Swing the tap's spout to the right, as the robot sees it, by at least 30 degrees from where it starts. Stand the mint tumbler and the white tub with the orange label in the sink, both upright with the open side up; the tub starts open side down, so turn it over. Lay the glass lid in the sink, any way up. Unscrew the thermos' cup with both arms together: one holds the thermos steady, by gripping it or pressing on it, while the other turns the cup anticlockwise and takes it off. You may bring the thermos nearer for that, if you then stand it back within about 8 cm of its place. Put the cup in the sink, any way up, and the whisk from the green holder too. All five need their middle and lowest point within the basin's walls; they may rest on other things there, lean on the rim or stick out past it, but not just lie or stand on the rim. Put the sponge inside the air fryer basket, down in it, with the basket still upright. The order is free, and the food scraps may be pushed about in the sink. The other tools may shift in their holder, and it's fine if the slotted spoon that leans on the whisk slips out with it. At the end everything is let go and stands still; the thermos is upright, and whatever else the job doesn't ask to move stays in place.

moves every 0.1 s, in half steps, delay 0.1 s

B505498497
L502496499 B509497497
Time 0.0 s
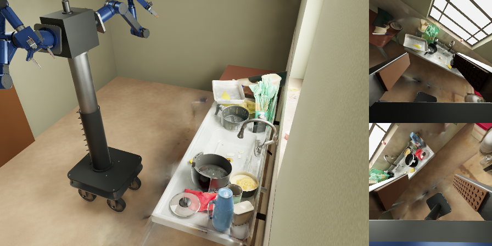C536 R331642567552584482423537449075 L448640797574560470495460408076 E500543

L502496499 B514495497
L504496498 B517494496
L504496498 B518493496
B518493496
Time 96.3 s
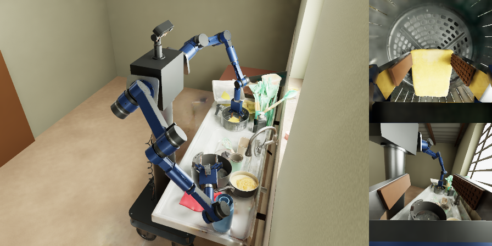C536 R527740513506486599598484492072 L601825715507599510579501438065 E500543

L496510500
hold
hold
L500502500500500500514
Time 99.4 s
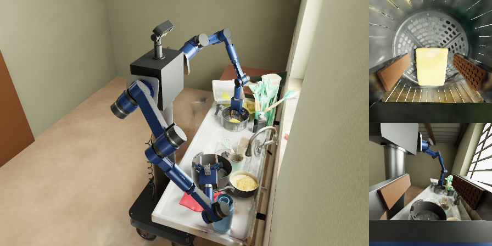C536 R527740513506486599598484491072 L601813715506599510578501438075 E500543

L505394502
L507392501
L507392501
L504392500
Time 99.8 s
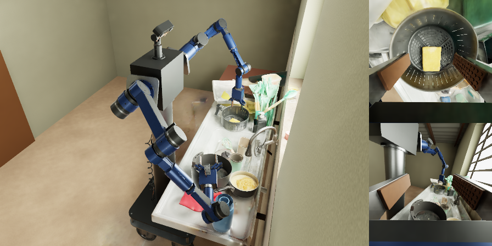C536 R527740513506486599598484491072 L601787715506599510578501438075 E500543

L505438502
L507484501
hold
hold
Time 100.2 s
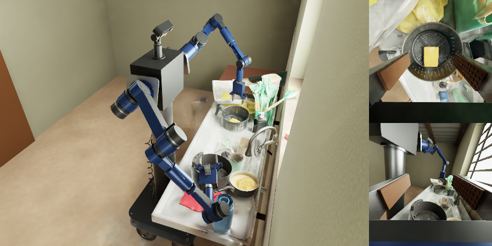C536 R527740513506486599598484491072 L602782715507599510578501438075 E500543

hold
hold
hold
hold
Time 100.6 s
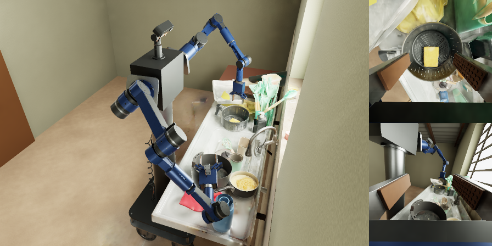C536 R527740513506486599598484491072 L602782715507599510578501438075 E500543

hold
hold
hold
hold
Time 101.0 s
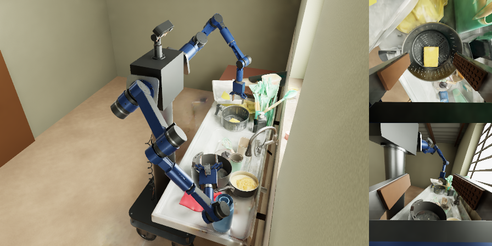C536 R527740513506486599598484491072 L602782715507599510578501438075 E500543

hold
hold
hold
hold
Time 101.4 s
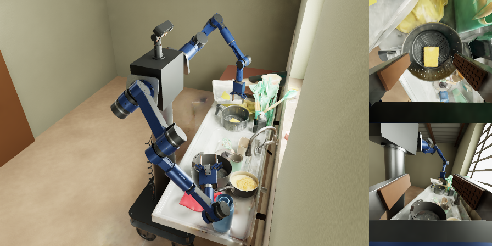C536 R527740513506486599598484491072 L602782715507599510578501438075 E500543

done
